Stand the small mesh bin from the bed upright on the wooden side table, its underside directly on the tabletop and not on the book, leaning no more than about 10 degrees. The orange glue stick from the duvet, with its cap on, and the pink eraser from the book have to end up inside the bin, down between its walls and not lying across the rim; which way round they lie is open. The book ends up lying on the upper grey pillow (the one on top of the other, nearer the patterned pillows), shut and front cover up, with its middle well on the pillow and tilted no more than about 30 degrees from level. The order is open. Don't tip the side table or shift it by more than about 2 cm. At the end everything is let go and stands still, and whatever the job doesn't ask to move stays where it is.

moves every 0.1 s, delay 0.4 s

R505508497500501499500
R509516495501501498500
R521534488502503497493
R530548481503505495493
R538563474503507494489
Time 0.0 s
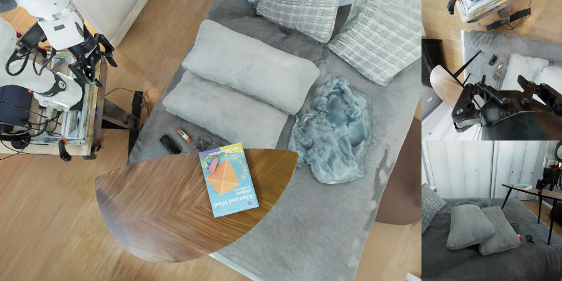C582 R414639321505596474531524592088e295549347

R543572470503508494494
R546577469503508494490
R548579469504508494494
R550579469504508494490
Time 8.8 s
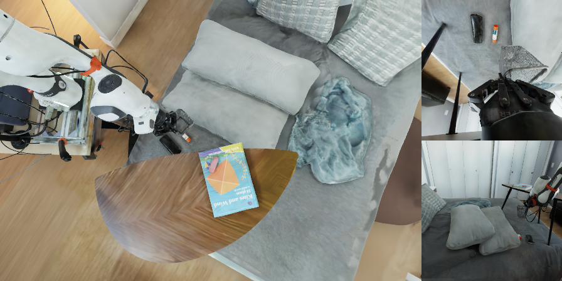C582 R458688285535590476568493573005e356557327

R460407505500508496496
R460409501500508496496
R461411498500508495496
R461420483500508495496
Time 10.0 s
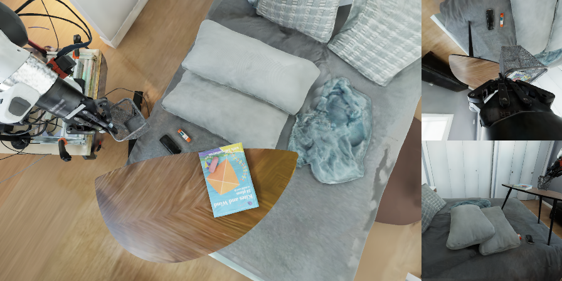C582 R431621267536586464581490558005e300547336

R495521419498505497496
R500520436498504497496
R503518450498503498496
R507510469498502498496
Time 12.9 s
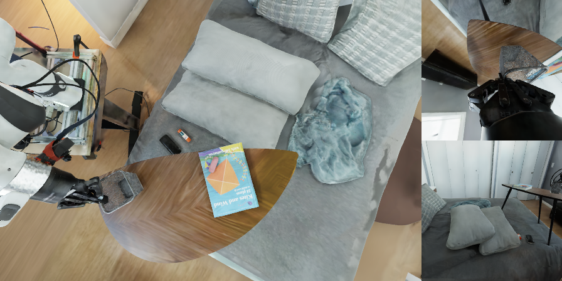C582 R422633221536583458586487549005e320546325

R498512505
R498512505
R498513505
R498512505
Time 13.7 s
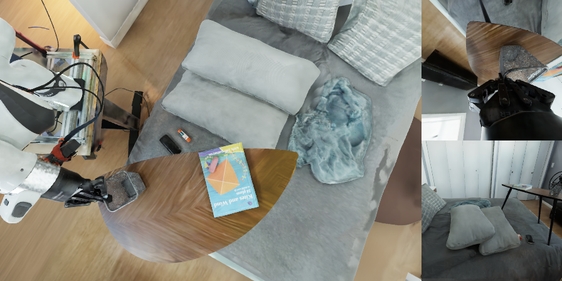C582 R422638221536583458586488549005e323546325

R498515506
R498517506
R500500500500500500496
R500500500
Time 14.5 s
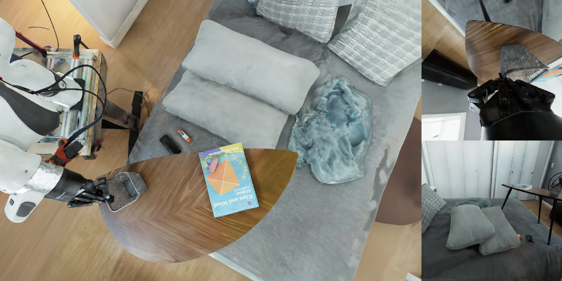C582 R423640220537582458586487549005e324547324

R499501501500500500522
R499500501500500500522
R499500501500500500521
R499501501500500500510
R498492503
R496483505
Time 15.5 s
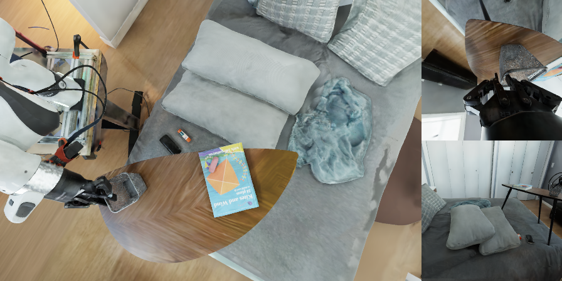C582 R423640219537582457586487550027e323547324

R520451528497510499506
R544470533495515499506
R564490535493519499509
R575502532492521499500
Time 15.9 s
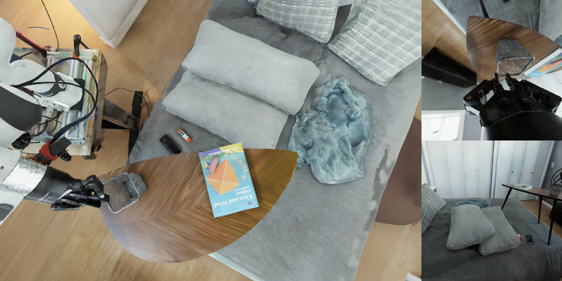C582 R423624222538582457585487550027e317546327

R579508526491523499508
R580509520490524499500
R581511517490524498506
R583512517489523498500
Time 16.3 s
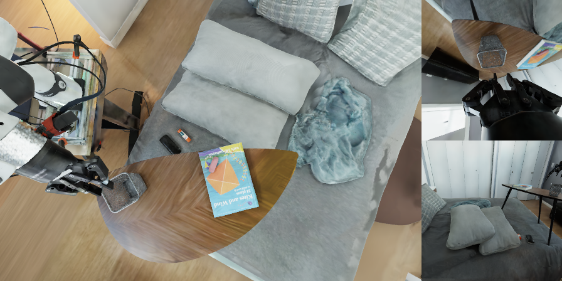C582 R436615233535579449590486541036e317546330

R584517518489523497500
R585520519489522497500
R585524519489522497500
R586526518488522496500
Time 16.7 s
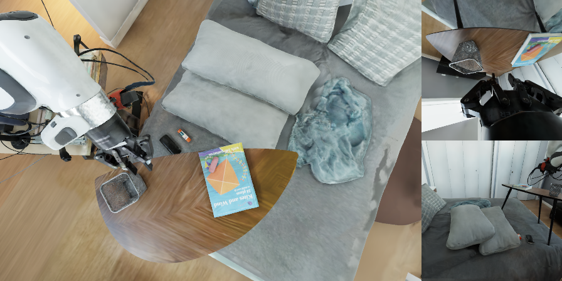C582 R458618244524574437597488523043e335548330

R581526516488521496500
R578525514489519496500
R563519508490516497500
R550514503492513497500
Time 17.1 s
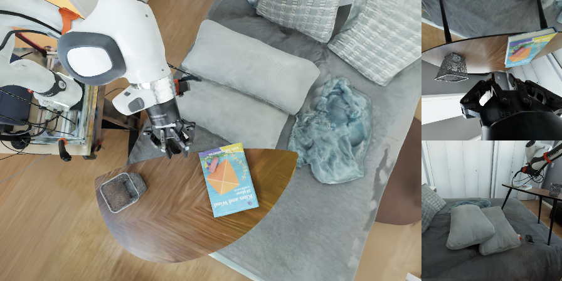C582 R483626255510567427599488503044e361559330

R532507497495509497500
R518501494498506497500
R508498492499505497500
R502496493500504498500
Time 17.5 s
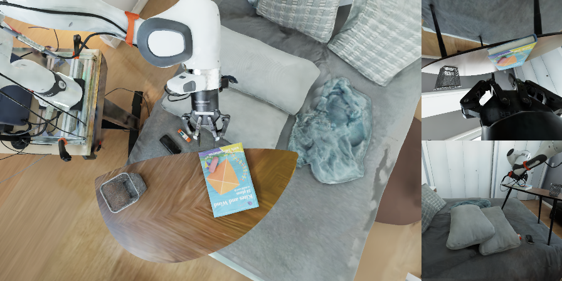C582 R500633261501561421599487491044e380575332

R499497493501503498500
R498500494501503499500
R498501495
R499503497
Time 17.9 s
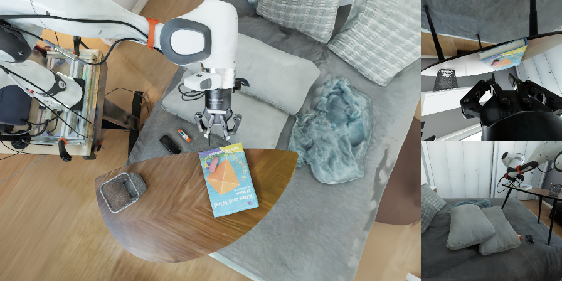C582 R507634262499558418598485488044e388586333

R500503499
R500502501
hold
hold
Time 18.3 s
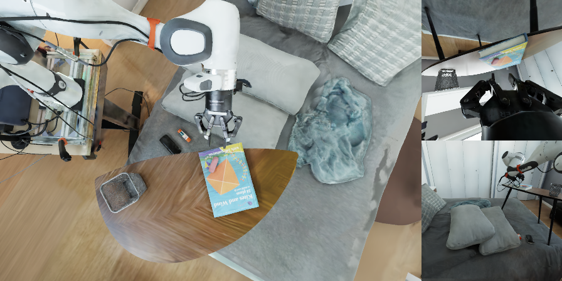C582 R506633260497558419598484485044e389587332

hold
hold
hold
hold
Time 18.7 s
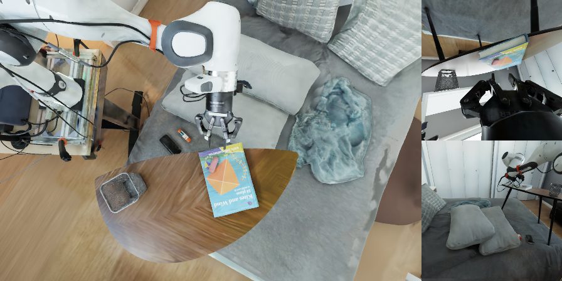C582 R507634260497558419598484485044e389588331

R499505497501499501500
R498509492501499502500
R497521482502497504500
R496531474503495507500
R498540470503494507500
R500543469503494506500
R502538477503494504500
R503530484502495503500
R504518493502495502500
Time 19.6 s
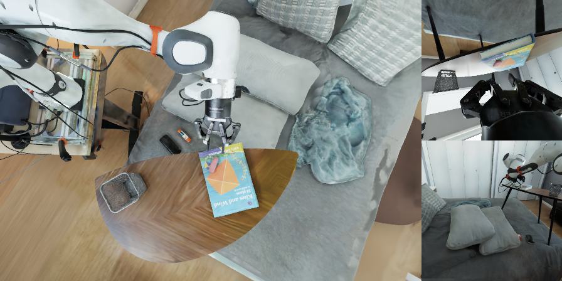C582 R505640254495559420598488485044e390589329

R504509498501495501500
R505503500501496501500
R504502500501496501500
R503502500501496501500
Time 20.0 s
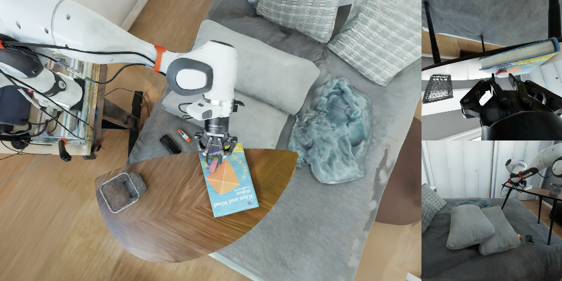C582 R504650248494560420599491486044e391592326

R503502500501496501500
R502502499501497501500
hold
hold
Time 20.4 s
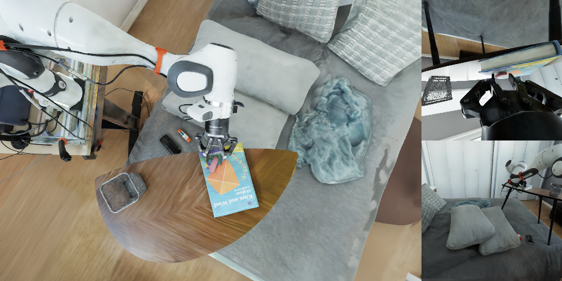C582 R505650248495561421599492487044e391593326

hold
hold
hold
hold
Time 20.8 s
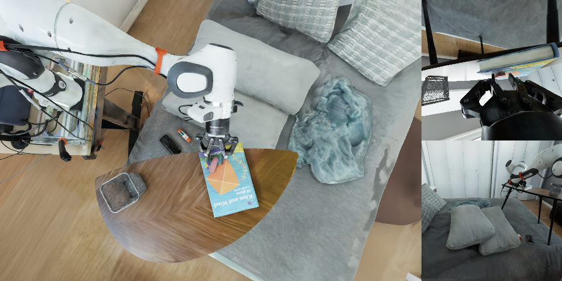C582 R505651248496561421599492489044e391593326

hold
hold
hold
hold
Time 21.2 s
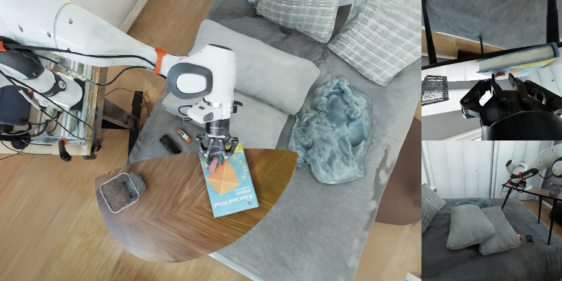C582 R506651248497561421599492490044e391592326

hold
hold
R500500501500500500460
R500500501500500500460
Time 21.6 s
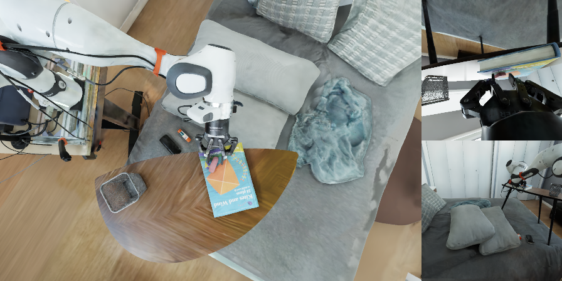C582 R505651248496561421599493490044e391592326

R500500501500500500460
R501500500499500500470
R501500500499500500480
R501500500499500500481
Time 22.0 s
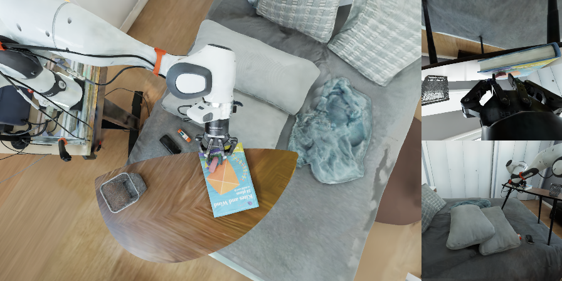C582 R505651248496561421599493490030e391592326

R501500500499500500481
hold
hold
hold
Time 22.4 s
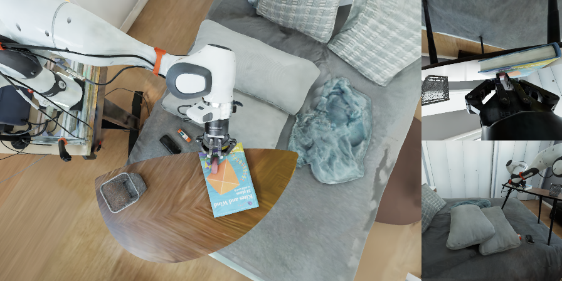C582 R505651248496561421599493489020e390591326

hold
R499490502501500500490
R498481503503500499490
R487463502508501499490
R475447500514501499490
R453440492519501499490
R434439484522501500490
R421444480523501500490
R415449481524500500490
R415453484524500499490
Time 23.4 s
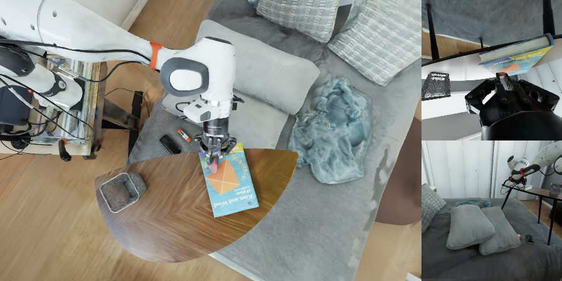C582 R502641248497568426599491488020e385584324

R416454486523499499490
R415460487524499499490
R414465487525499499490
R414483486528500499490
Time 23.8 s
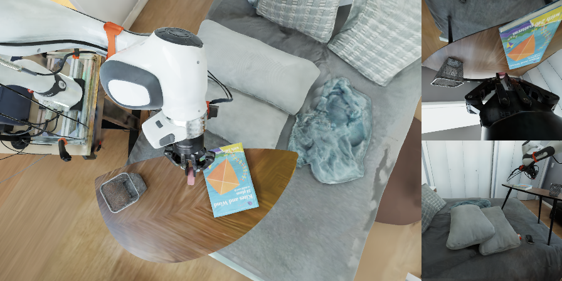C582 R481624238497582443598493484020e371568320

R414498484530500498490
R424518485529500498490
R433531486527499498490
R452532492521499498490
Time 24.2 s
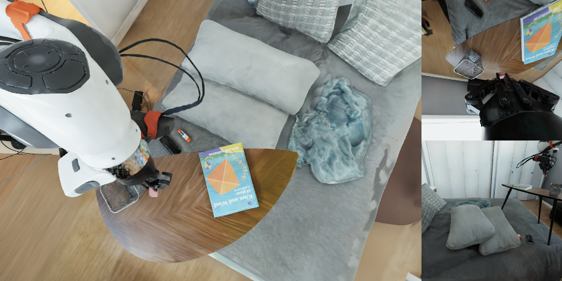C582 R457613231498594465598495481020e356558317

R468528498516499499490
R484515503510498499490
R495504505505498499490
R500497504503498499490
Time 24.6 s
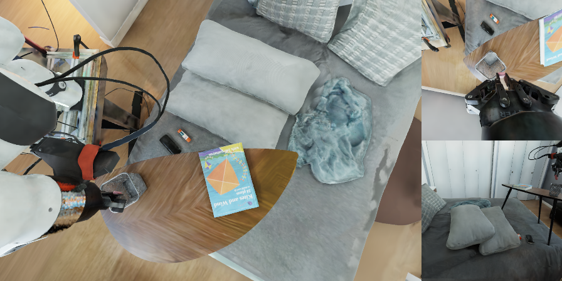C582 R437619226499599489598499478020e348555313

R501495503
R501494502
R500494502
R500494501
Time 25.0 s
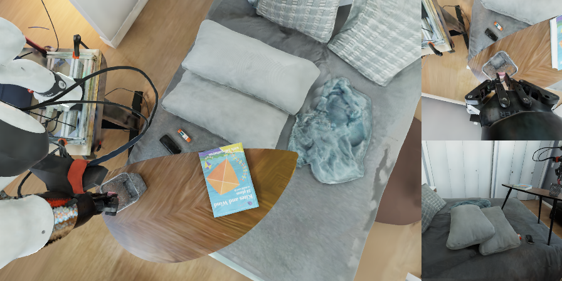C582 R431625225499600498598500478020e346555311

R499494500
R499495499
R499497498
R499499498
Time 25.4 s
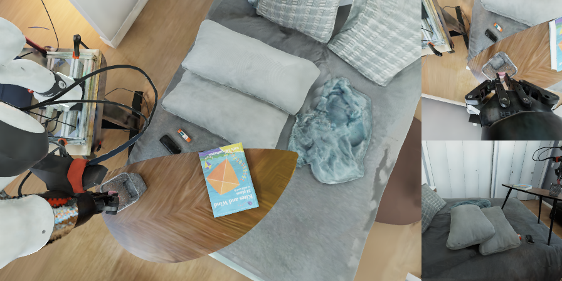C582 R431625226500600499598500479020e346555311

hold
hold
hold
hold
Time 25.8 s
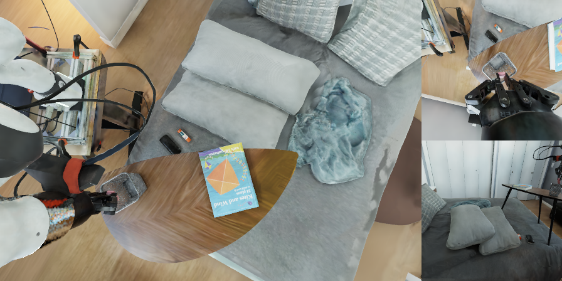C582 R431624226500600500598500480020e346555311

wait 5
R502510500
R502518500
R503533500
R504545499
R503552499
R502553500
R501545500
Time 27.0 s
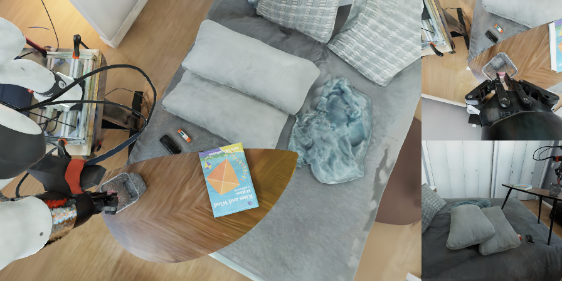C582 R431626226500600501598501480020e347556311

R501536501
R501521501
R501509501
R501502501
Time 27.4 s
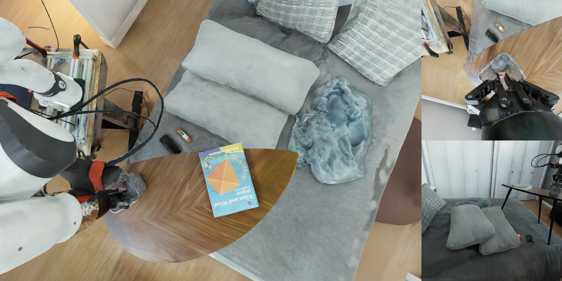C582 R431642226498600502598502480020e348557309

R502500501
R502500501498501498514
R501500501498501498508
R500500501498501499508
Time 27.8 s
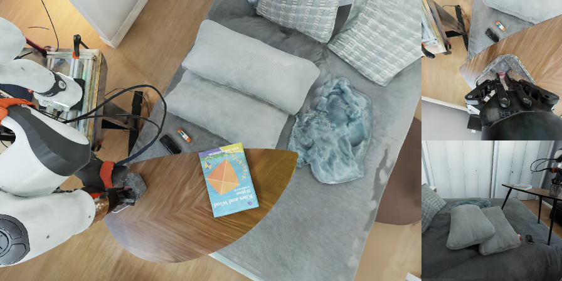C582 R431647226498600502598502480020e349558309

R499500502
R498490503
R498480502
R498461501
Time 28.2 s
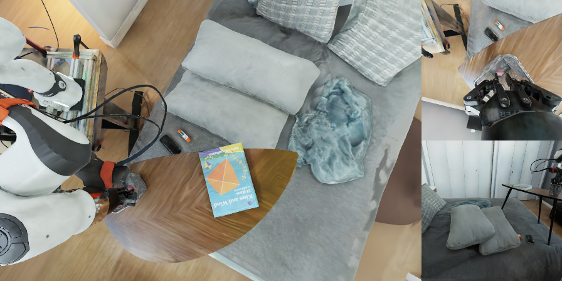C582 R432647226500600501598501480027e349557309

R497445501
R497443519500498501500
R497448535500495501500
R497470560500490501510
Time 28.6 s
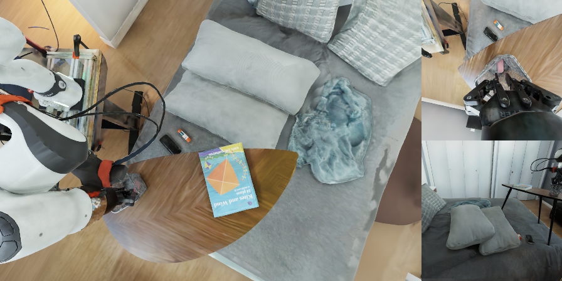C582 R432644226501600499598498480027e347556311

R496489577500487501510
R493507588500484501513
R491516590498482500506
R492529584497481499508
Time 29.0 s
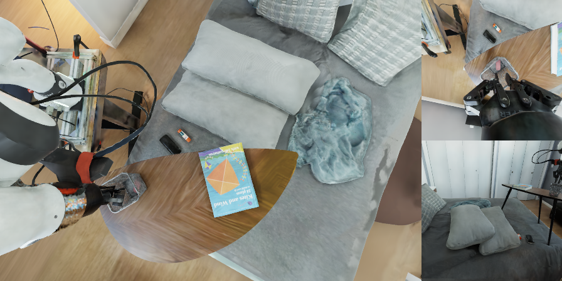C582 R432629231504600498598496482028e343553315

R493539578496480498500
R497555563496480498505
R501566551497479498500
R506576535497480498500
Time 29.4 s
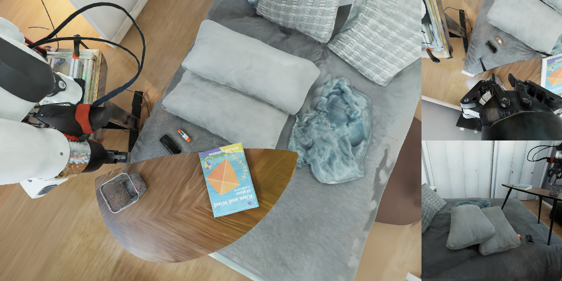C582 R434630257504600500600496497043e335548326

R510582524498481498500
R514585517498482497500
R519587514499482498500
R521588512499482498500
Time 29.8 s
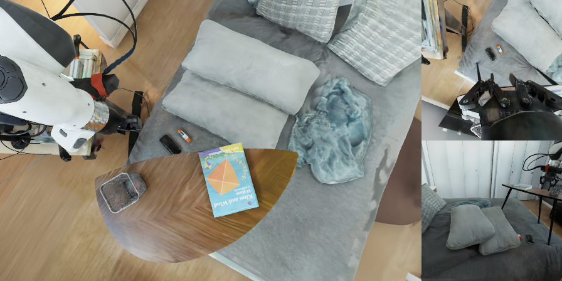C582 R435648279508600498598493519049e329546333

R524589512500481498500
R525590510500481498500
R525591510500482498500
R525593508500482498500
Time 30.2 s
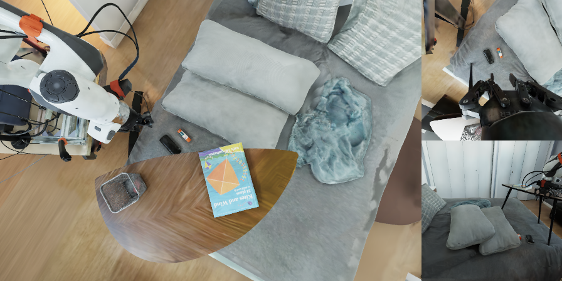C582 R437673285511599497593491535049e338548329

R525594508499482498500
R527595506499481498500
R529596505499481498500
R530598504499481498500
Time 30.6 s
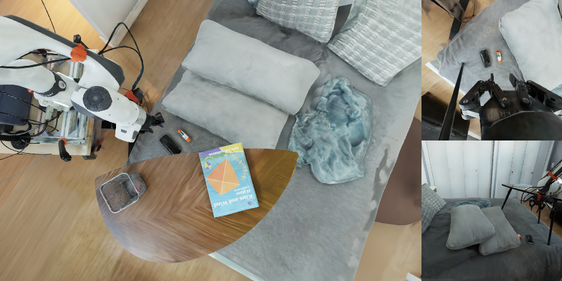C582 R441699290514599498586489550049e353556321

R530600503499481498500
R529596503499481498500
R528592502498482497500
R526575500498485498500
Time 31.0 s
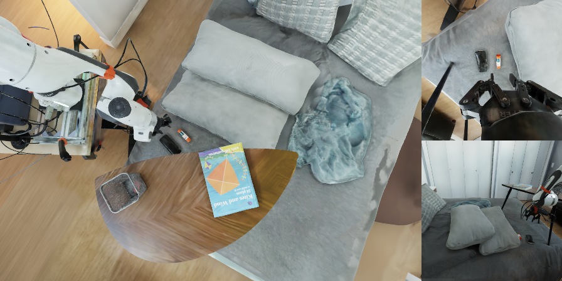C582 R443721293516599500578487562049e368568314

R522560499499488498500
R519539497499492499500
R516523496499494499500
R513513496499495499500
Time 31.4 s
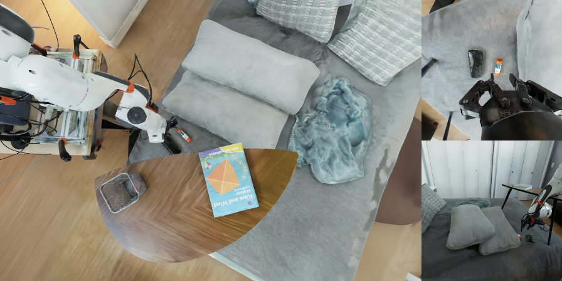C582 R448748296519598502566486574049e382587307

R510509497499496500500
R508508498499496500500
R506509498499496500500
R504509498499497501500
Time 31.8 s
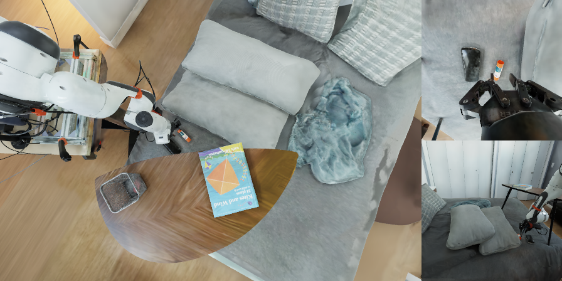C582 R450755296519598503563486576049e386597305

R502508498
R501506498
R500503498
R499500498
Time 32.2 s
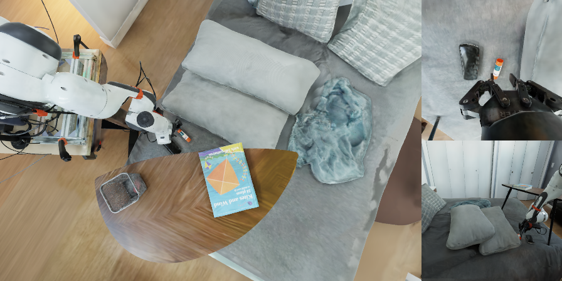C582 R452756296520598502561485578049e386598305

R498498499
R498497499
R498497500
R498497500
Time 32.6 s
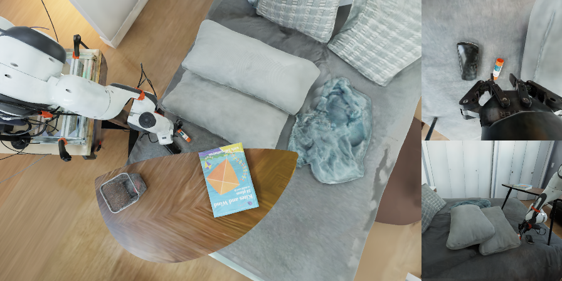C582 R453758296520598502560486579049e387600304

R498497500
R498497500
R498497501
R499497501
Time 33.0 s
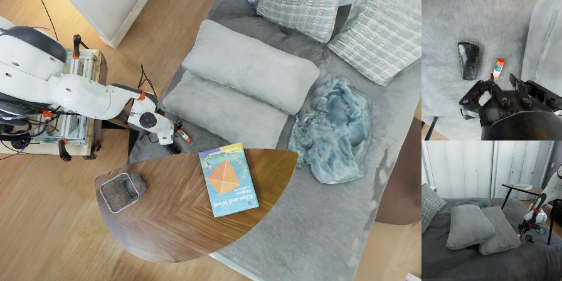C582 R453758295519598502560487579049e387600305

R498497501
R498498501
R498499501
R498499501
R498500501
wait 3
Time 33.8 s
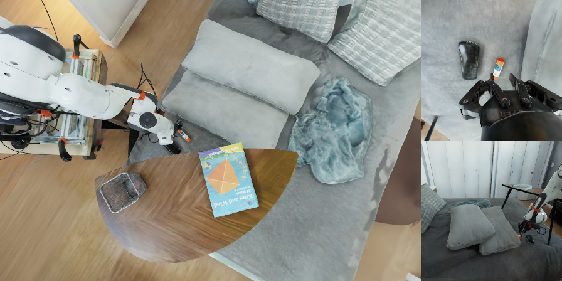C582 R453758295519598502560487579049e387599305

hold
hold
R501506501501500499500
R501513503502501498500
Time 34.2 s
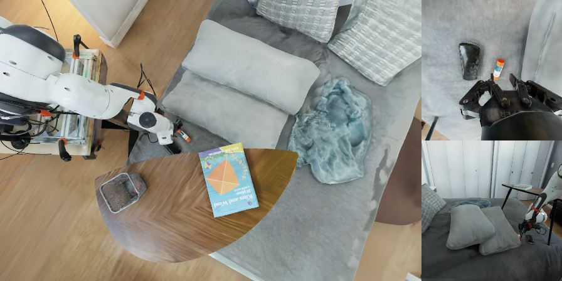C582 R452758296519598502560487579049e387600305

R502527506503502497500
R503541508504503495500
R507550509504503495500
R511554509503503494500
R514548507503502495500
R516540505502502495500
R516528503501501495500
R515518501501501495500
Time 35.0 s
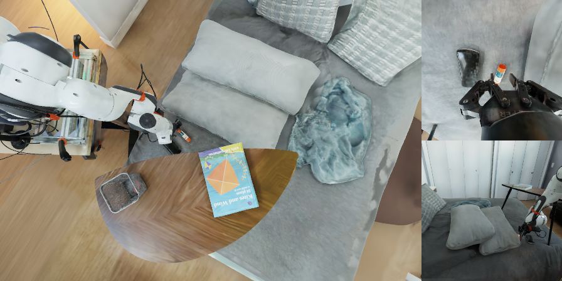C582 R450767298519598504562485577049e388606303

R514512500501501496500
R512509500501501496500
R511508501501501496500
R509508501501501496500
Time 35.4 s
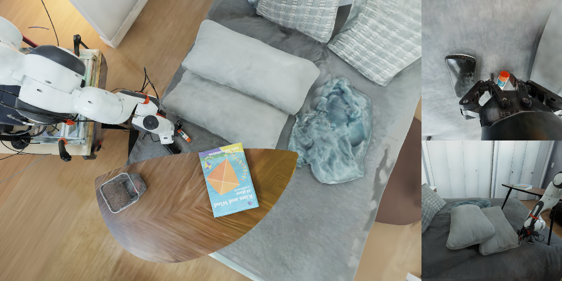C582 R451775299520598505562484576049e390614303

R507508501501500497500
R504507500
R503504499
R502501499
